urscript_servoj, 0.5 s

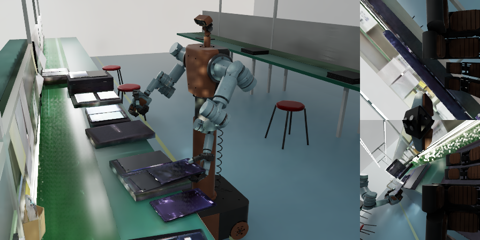R joints 127 -83 20 111 0 -105 -21, 412 -155 176, 17 98 0, -25 4 97, 43, tips -74 -72 109, -81 -126 117, -57 -135 114, -14 -82 62, 5 -92 52. L joints -134 -64 18 96 -11 -102 -79, 337 474 42, 92 -22 32, 38 28 -88, 41, tips -74 77 106, -77 126 112, -55 141 112, -12 83 62, 8 92 53. Torso joints 137. Base. Camera 982 1874 858, -37 -86 -34, -92 39 0
servoj([2.2154, -1.4455, 0.3480, 1.9383, 0.0044, -1.8294, -0.3582]) # right
rq_move(180) # right
set_thumb([-0.074, -0.072, 0.109]) # right
set_index([-0.081, -0.126, 0.117]) # right
set_middle([-0.057, -0.135, 0.114]) # right
set_ring([-0.014, -0.082, 0.062]) # right
set_little([0.005, -0.092, 0.052]) # right
servoj([-2.3394, -1.1116, 0.3201, 1.6711, -0.1920, -1.7778, -1.3858]) # left
rq_move(183) # left
set_thumb([-0.074, 0.077, 0.106]) # left
set_index([-0.077, 0.126, 0.112]) # left
set_middle([-0.055, 0.141, 0.112]) # left
set_ring([-0.012, 0.083, 0.062]) # left
set_little([0.008, 0.092, 0.053]) # left
set_torso([0.137])
set_base([0.000, 0.000, 0.0000])

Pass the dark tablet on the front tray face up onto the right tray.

rq_move(179) # right
set_thumb([-0.074, -0.073, 0.108]) # right
set_middle([-0.057, -0.134, 0.113]) # right
servoj([-2.3389, -1.1114, 0.3201, 1.6713, -0.1921, -1.7724, -1.3804]) # left
rq_move(255) # left
set_thumb([-0.072, 0.086, 0.097]) # left
set_index([-0.073, 0.117, 0.109]) # left
set_middle([-0.041, 0.101, 0.092]) # left
